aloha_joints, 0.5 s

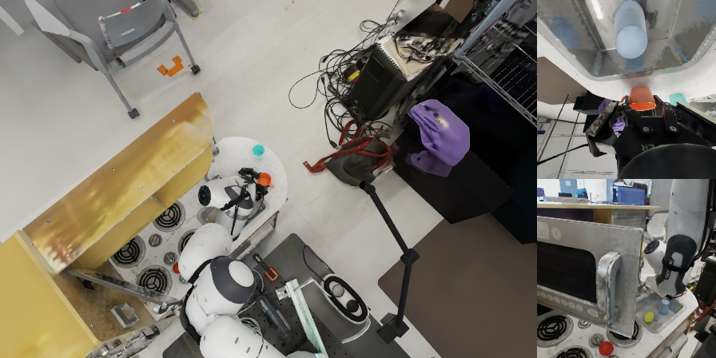R joints 12 79 -36 -87 -12 156 111, 589 -330 98, -7 -64 -77, 99 -12 1, 57. Camera 284 -105 1478, 21 -17 -96, -64 -77 0
[0.203, 1.376, -0.634, -1.527, -0.212, 2.721, 1.930, 0.65]

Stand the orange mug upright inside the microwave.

[0.282, 0.984, -0.638, -1.942, -0.374, 2.907, 1.662, 0.19]
